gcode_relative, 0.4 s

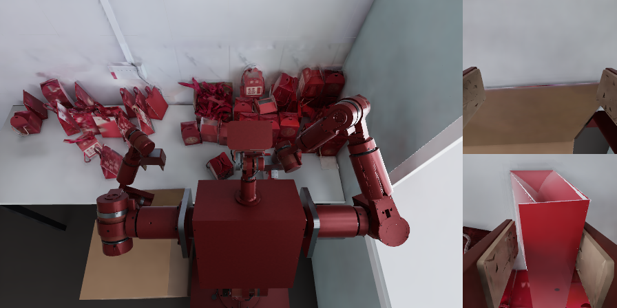R 311 -136 145, 13 1 -99, -6 100 0, 33. L 338 400 127, 0 -1 -100, -3 -100 1, 74. Camera -196 43 1245, 47 0 -88, -1 -100 0

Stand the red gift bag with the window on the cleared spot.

T1 G91 G1 X-0.2 Y-1.4 Z26.3 A-0.1 B0.1 C0.0 S44.2
